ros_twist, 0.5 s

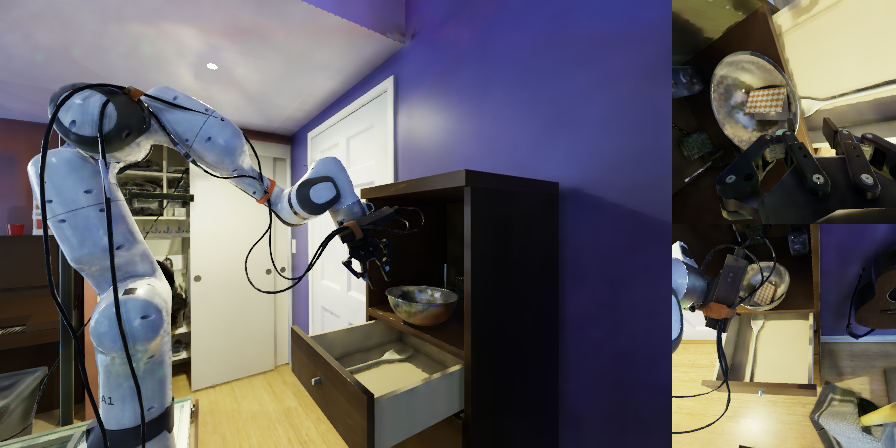R 530 -36 341, 41 -12 -91, -87 26 -43, 39. Camera 110 -629 493, 44 90 0, 90 -44 0

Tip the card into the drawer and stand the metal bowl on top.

twist: {linear: {x: 0.000, y: -0.001, z: -0.001}, angular: {x: -0.01, y: 0.00, z: 0.00}}
gripper: {position: 0.039}
